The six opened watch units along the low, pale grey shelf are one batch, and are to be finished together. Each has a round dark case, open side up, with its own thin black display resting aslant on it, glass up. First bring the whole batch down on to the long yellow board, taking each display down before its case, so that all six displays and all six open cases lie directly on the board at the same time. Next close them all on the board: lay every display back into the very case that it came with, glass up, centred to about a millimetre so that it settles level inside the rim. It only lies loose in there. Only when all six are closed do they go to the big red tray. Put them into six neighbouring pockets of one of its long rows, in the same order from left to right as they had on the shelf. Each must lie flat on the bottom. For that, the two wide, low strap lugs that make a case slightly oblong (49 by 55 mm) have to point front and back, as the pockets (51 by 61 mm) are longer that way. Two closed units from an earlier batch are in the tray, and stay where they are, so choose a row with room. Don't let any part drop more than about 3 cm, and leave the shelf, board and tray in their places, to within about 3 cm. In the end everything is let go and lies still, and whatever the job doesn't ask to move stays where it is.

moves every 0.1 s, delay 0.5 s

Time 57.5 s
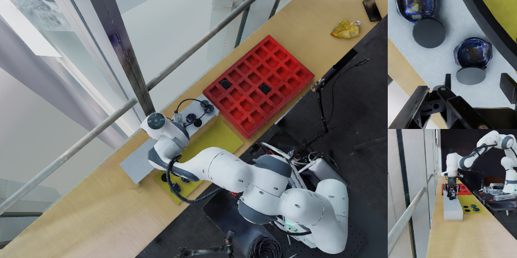C574 R469843332501600500518500402066e559728269

R502498499
R503498499
R503498499
R503498499
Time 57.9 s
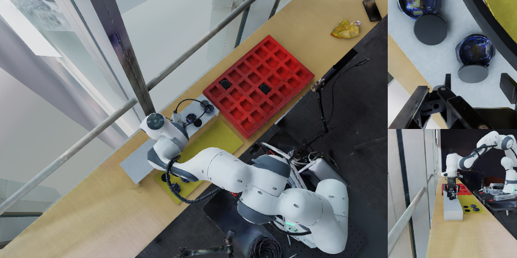C574 R468843332500600500518500402066e559729269

R503498499
R502499499
R502499498
R502499498
R502499498
R500505500500504499500
R498511501500507499500
R498515502500506499500
R497517503500504499500
R497517503
R496516504
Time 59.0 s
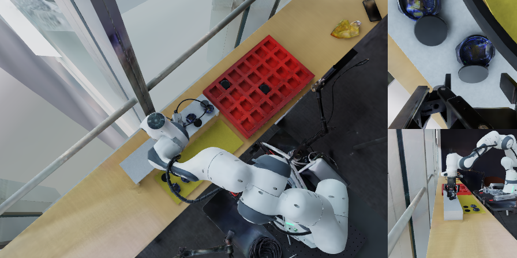C574 R468842332500600500517500401066e559728269

R495513504
R494511505
R494509504
R494509504
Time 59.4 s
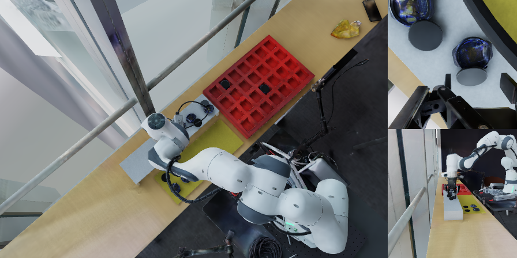C574 R469844331501600499511499401066e559729269

R494508504
R494508504
R494508504501500501460
R494505504501500501460
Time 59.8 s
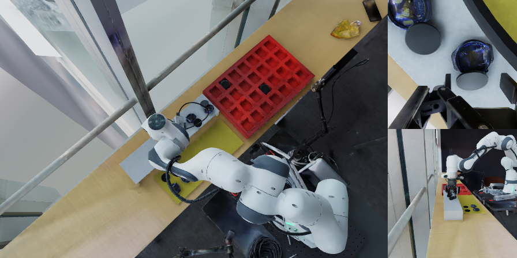C574 R469846331501600499511499401066e558730269

R496503503501500500460
R497500502500500500460
R499499502500500500460
R501499501500500500460
R502499501500500499460
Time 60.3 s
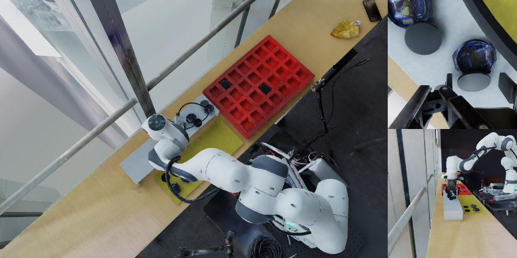C574 R468848332500600500511500401054e557731269

R502499500
R502499500
R502499499
R502499499
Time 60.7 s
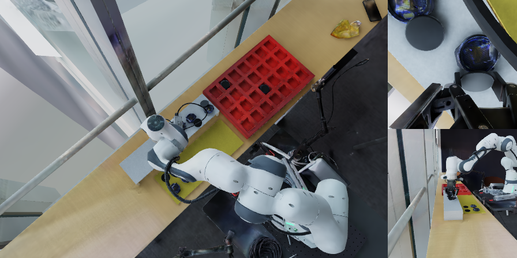C574 R467848332500600500511500401044e557732270

R503487499
R503474499500501500490
R513466493500505500490
R525463486500509500490
R539469477499512499490
R550478470499513499490
R556487467499513499490
R558493467500513500490
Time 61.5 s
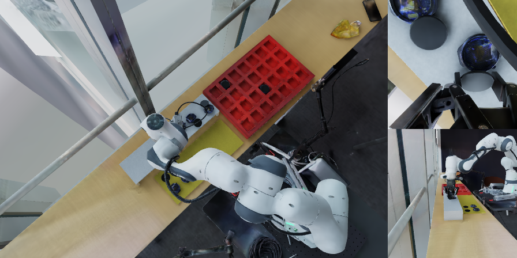C574 R467845334500600501509501400044e558730269

R558496467500513501490
R557501467500513501490
R556504468500513501490
R547516472500512501490
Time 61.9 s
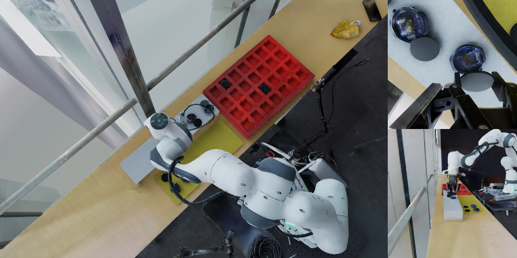C574 R475838330501600500496500400044e562722265

R537526477501512501490
R525534483501512502490
R515536488500511502490
R507535491500510502490
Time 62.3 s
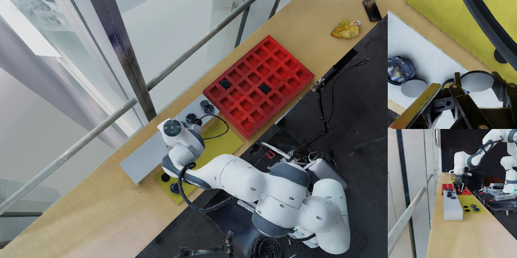C574 R488839323502600500482500402044e568714261

R503532495501508502490
R501527497501507502490
R500522498501504502490
R499517498
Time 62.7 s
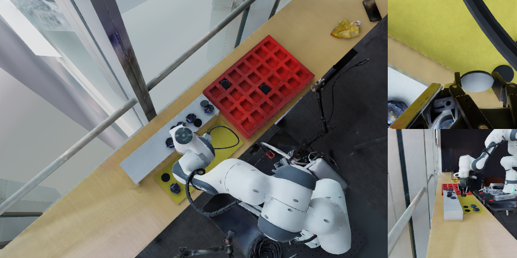C574 R497848319502600499470500405044e569712259

R498514498
R497512498
R497512498
R497512498
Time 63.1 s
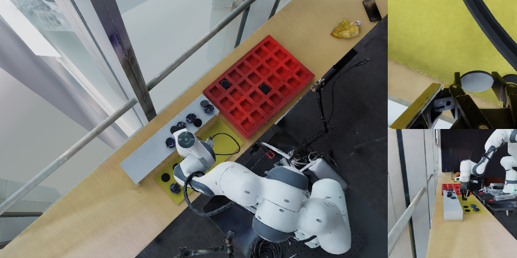C574 R498856318502600500463501407044e566715258

R497512499
R497509499
R497506499
R497503499
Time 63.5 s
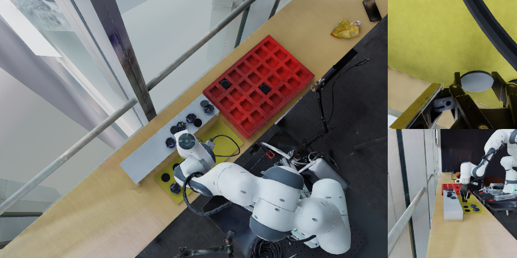C574 R498860318502600500462501408044e564717259

R497502498
R498501498
hold
hold
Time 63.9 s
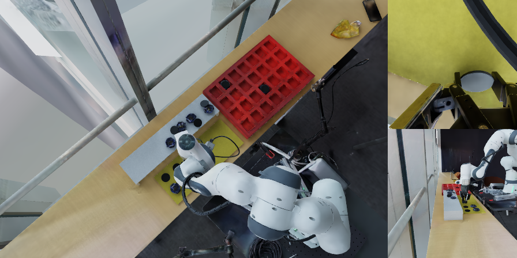C574 R498862318502600500461501408044e563719259

R502500500
R502500500
R502500499
R502500499
